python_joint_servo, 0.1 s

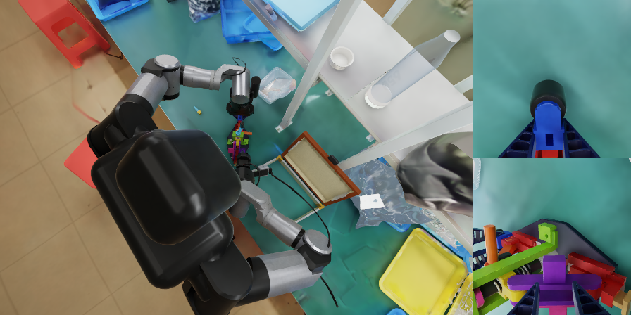R joints -61 -39 97 -124 4 56 78, 273 67 87, 49 52 -70, -45 -54 -71, 30. L joints -47 49 -49 -83 63 79 2, 383 236 33, 1 0 -100, 76 -65 1, 23. Camera 118 -109 1044, 13 19 -97, 81 -58 0
right.servo_j([-1.057, -0.685, 1.689, -2.157, 0.063, 0.984, 1.353])
right.gripper.move(0.030)
left.servo_j([-0.827, 0.859, -0.857, -1.444, 1.102, 1.379, 0.043])
left.gripper.move(0.023)

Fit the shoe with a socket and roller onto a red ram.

left.servo_j([-0.821, 0.859, -0.860, -1.461, 1.097, 1.383, 0.027])
left.gripper.move(0.020)
